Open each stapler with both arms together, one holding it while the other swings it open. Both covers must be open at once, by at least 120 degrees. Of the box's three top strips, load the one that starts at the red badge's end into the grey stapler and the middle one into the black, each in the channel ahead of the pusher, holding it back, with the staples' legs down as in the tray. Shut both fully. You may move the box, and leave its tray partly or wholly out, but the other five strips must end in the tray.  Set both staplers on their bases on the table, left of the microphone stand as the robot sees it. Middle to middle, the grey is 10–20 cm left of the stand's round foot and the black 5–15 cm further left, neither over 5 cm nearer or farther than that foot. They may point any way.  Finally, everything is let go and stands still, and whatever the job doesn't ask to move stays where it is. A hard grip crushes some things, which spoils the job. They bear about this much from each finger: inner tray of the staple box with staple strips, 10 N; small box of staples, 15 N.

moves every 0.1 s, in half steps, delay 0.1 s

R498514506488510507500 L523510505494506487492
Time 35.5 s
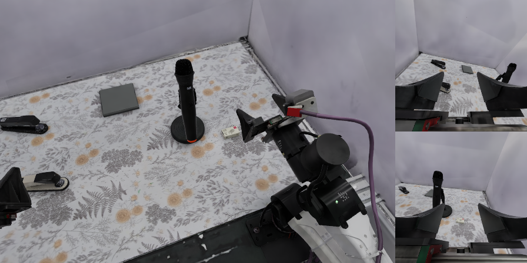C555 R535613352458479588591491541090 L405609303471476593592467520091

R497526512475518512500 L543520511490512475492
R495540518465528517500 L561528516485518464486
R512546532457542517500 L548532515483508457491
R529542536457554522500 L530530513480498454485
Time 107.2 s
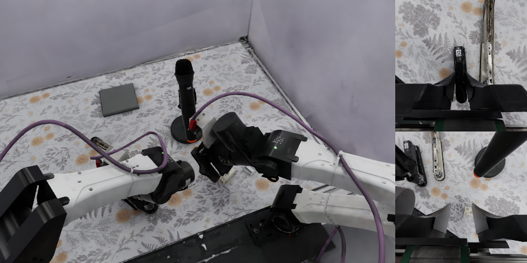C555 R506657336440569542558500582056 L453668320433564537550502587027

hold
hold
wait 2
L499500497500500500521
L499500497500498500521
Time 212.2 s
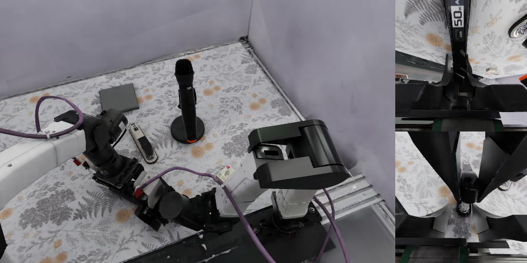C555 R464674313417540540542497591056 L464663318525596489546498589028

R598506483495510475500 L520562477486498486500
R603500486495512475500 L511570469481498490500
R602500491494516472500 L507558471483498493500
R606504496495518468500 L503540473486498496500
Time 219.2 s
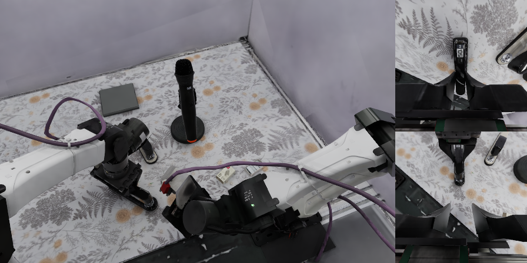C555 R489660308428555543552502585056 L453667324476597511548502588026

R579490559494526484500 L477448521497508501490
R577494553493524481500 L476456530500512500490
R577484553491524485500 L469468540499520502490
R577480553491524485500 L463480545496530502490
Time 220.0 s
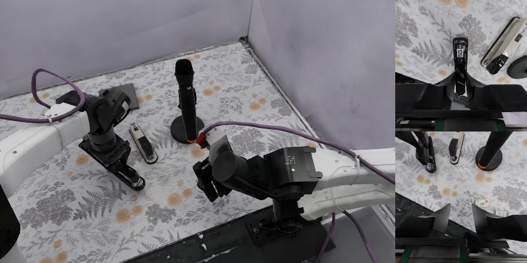C555 R509651326444561557574505567056 L444660338479597514563502578026

R572482543490514482500 L464488565500542500490
R572480540490512482500 L462488566500542500490
R567480537491512485500 L464486565500542500490
R567478537490510486500 L468490567503540499490
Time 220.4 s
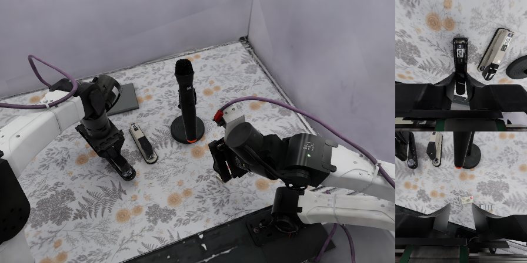C555 R519648334455565561582503557056 L439660347482597516574502568026

R563478535489508488500 L470494567506538499490
R558476536489508488500 L478496562508534498490
R534484518491498492500 L483514556508526498490
R507496500491490492500 L486530546510516499490
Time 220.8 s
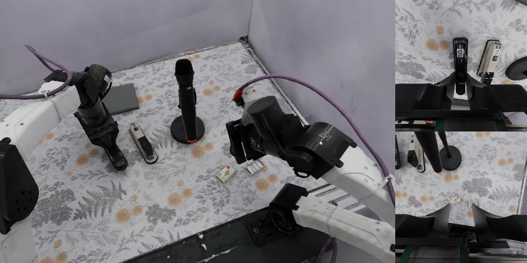C555 R531643343466568565589501545056 L434662358485597521584501554026

R495506489492486494500 L493532529506510499490
R494504491493490496500 L496532514504506498490
R494500494495494497500 L496530495498504499490
R496500495495496497500 L497532483494502501490
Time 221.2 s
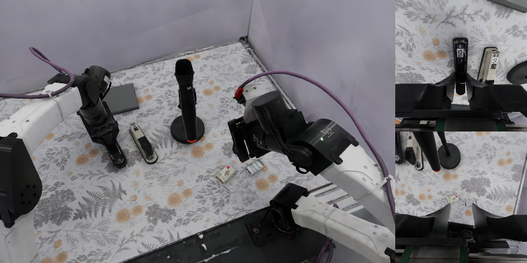C555 R531643342465570563587500549056 L433668360487597522586500551026

R498500496 L496518488
R498500496 L499508494
hold
hold
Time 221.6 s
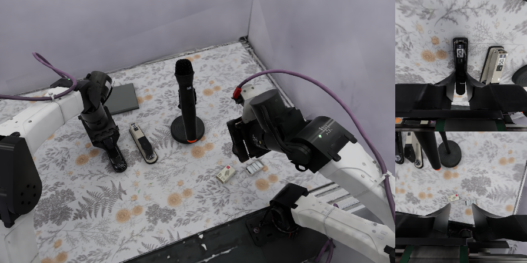C555 R530644342465571561587500550056 L433670359486597521586501550026

L498502496
L498502496
L498502496498500499521
L498502496498500499521
L498502496498500499520
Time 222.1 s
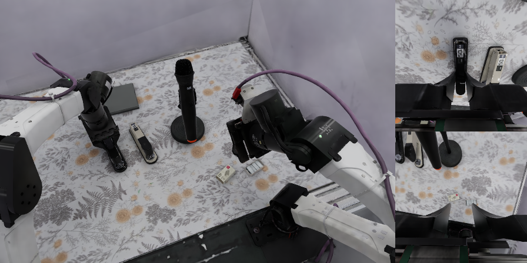C555 R530643342465571561586500550056 L433670359486597521586501550035

L498502496
L498502496
hold
hold
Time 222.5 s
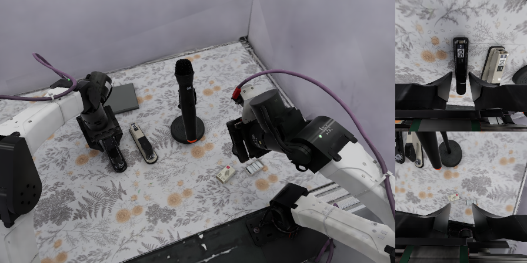C555 R530643342465571561586500550056 L432670359487597521586501550046

L504478476494500501500
L506458454488500504500
L506448444485500505500
L511420454495498504500
L520396473509498501500
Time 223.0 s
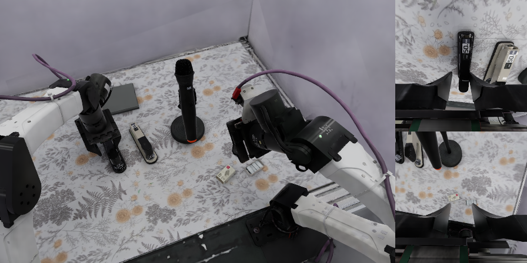C555 R530643342465571561586500550056 L432669354486598513586506550046

L511388464519502500500
L495394449523502501500
L471418428521504504500
L457444424519506508500
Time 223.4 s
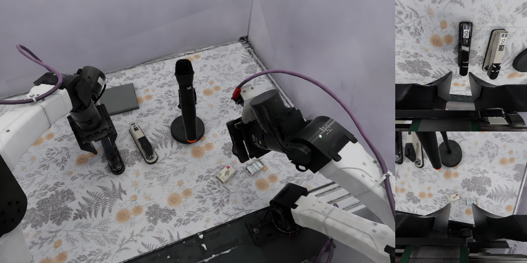C555 R530643342465571561586500550056 L432655346487597521587501549046

L450462431519508510500
L443472438521508512500
L440470442523506513500
L441466444524508514500
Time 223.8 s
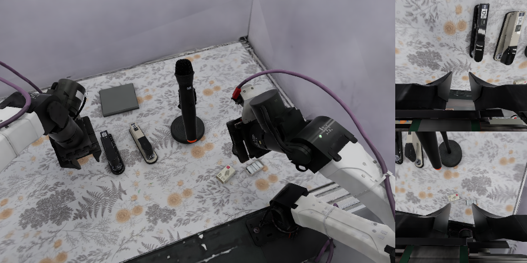C555 R530643342465571561586500550056 L425652332486595527589500546046

L443464445524508514500
L441468444523510513500
L440470442520508513500
L457478464517508511500
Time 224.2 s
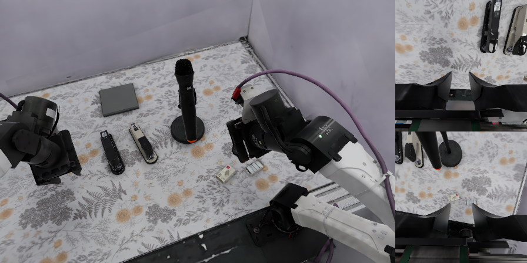C555 R530643342465571561586500550056 L418648322484592536590499543046

L459478464515508510500
L458480458515510510500
L453482448515508510500
L465480458514508507500
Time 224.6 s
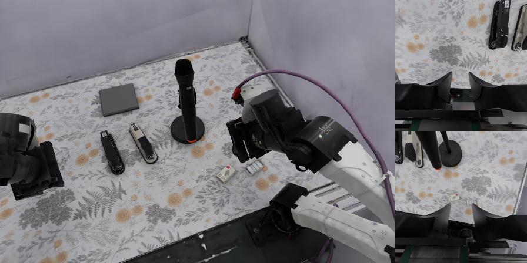C555 R530643342465571561586500550056 L410645312481588543591500541046

L474482466513510506500
L480490472507510504500
L479496470504510505500
L483492475505508503500
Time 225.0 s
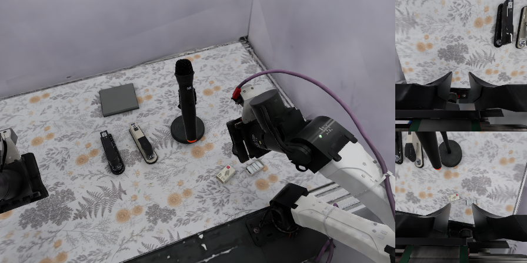C555 R530643342465571561586500550056 L405643307479585549592500539046

L488494475503508502500
L493496478502508501500
L494500480499508502500
L495500482499506502500
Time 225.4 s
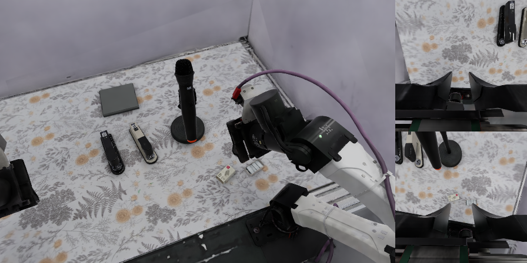C555 R530643342465571561587500550056 L403641304479583552593500537046

L495500482
L495498482500504500500
L497500486
L501500491
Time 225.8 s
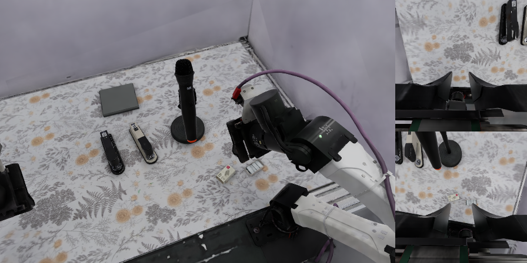C555 R530643342465571561587500550056 L401641302478582553593501537046

L505502496
L504502498
L504502498
L504502498
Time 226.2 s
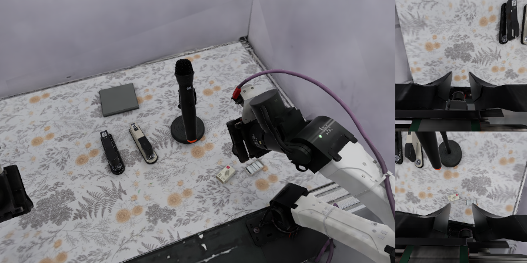C555 R530643342465571561587500550056 L401641301479582553593501536046

L503502499
hold
hold
hold
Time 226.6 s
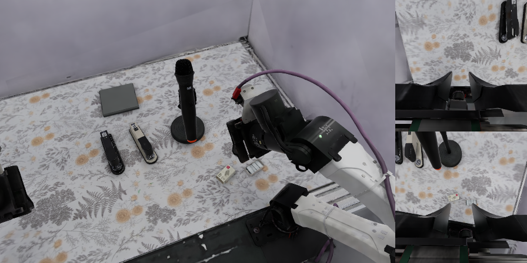C555 R530643342465571561587500550056 L402641301480583553594500535046

hold
hold
hold
hold
hold
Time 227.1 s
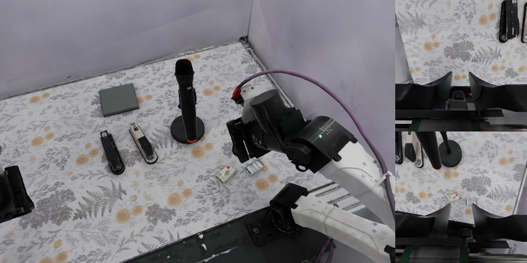C555 R530643342465571561587500550056 L402641301480583553594500535046

hold
hold
hold
hold
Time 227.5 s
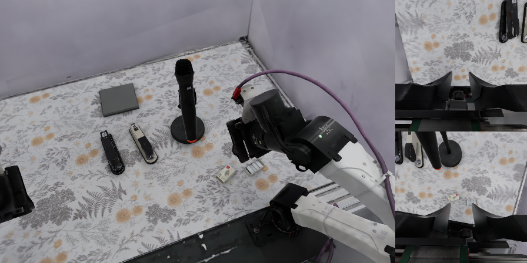C555 R530643342465571561587500550056 L402641301480583553594500535046

hold
hold
hold
hold
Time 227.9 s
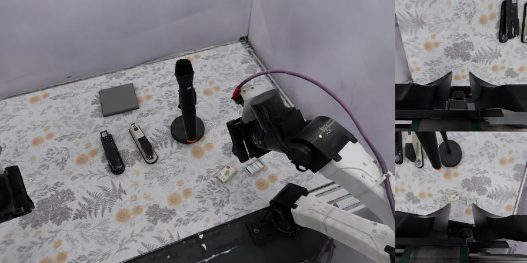C555 R530643342465571561587500550056 L402641301480583553594500535046

done
